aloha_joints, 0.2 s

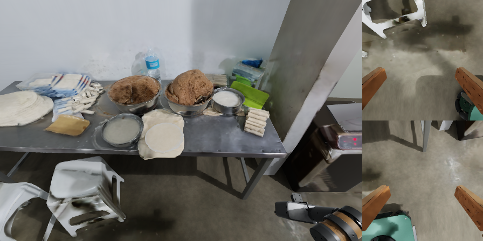R joints 129 -88 61 111 -7 -103 -144, 479 -384 33, 36 -8 -93, -18 -98 2, 68. L joints -83 -90 105 -102 18 46 -21, 369 419 -216, 39 0 -92, 0 -100 0, 72. Base. Camera 269 -1 690, 72 0 -70, -1 -100 0
[-1.455, -1.563, 1.837, -1.785, 0.313, 0.809, -0.368, 1.00, 2.260, -1.533, 1.072, 1.942, -0.130, -1.805, -2.511, 0.94, 0.000, 0.000, 0.000]

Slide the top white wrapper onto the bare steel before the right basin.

[-1.455, -1.563, 1.837, -1.785, 0.313, 0.809, -0.368, 1.00, 2.388, -1.620, 1.034, 1.959, -0.157, -1.987, -2.455, 0.74, 0.000, 0.000, 0.000]
